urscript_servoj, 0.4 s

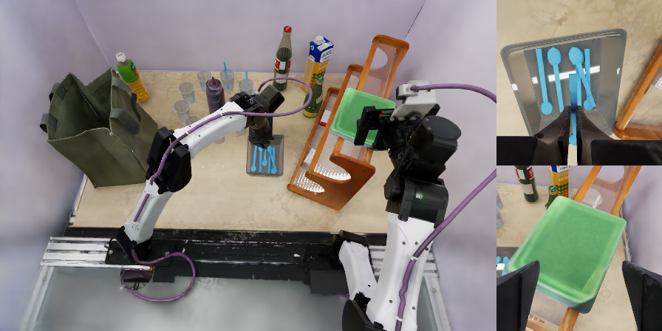R joints -15 43 68 -38 -13 -8, 254 -336 369, 97 -3 -24, 0 -100 9, 90. L joints -45 134 124 -58 -4 -43, 357 -79 91, 31 -22 -93, -8 -98 20, 5. Camera -144 -34 890, 46 1 -89, 2 -100 0
servoj([-0.2543, 0.7496, 1.1881, -0.6675, -0.2204, -0.1432]) # right
rq_move(0) # right
servoj([-0.7930, 2.3307, 2.1602, -1.0049, -0.0765, -0.7439]) # left
rq_move(240) # left

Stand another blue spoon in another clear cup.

servoj([-0.7039, 2.2914, 2.2586, -0.9228, -0.1950, -0.6289]) # left
rq_move(255) # left
